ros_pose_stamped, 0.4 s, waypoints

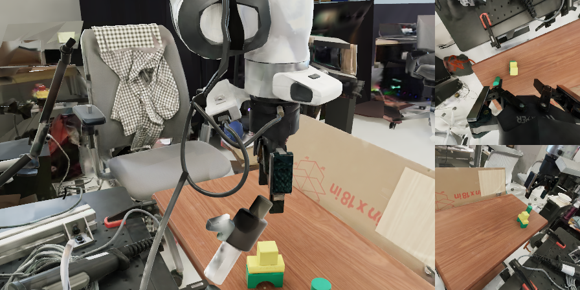R 486 -80 167, 0 0 -100, 32 95 0, 85. Camera 197 -553 479, 36 85 -38, 92 -39 0
pose: {position: {x: 0.4856, y: -0.0802, z: 0.1668}, orientation: {x: -0.161, y: -0.987, z: 0.002, w: 0.000}}
gripper: {position: 0.0847}

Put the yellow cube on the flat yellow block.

finished: true
